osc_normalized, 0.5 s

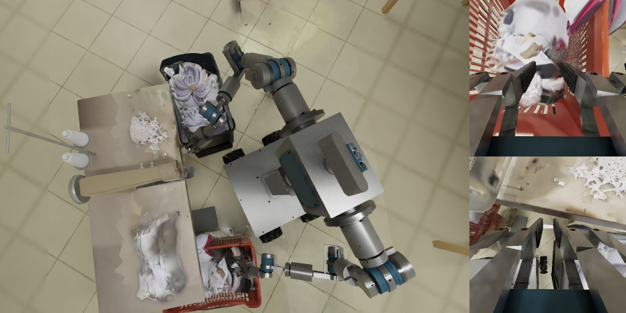R 420 -376 49, 55 -3 -83, -5 -100 1, 20. L 490 310 -179, 46 -12 -88, -28 -96 -2, 46. Base. Camera 306 -40 1394, -7 -14 -99, -90 43 0

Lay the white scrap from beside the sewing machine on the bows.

[0.097, -0.147, -0.010, -0.006, 0.008, 0.057, 1.00, -0.005, 0.017, 0.155, 0.003, -0.002, 0.002, -0.03, 0.000, 0.000, 0.000]
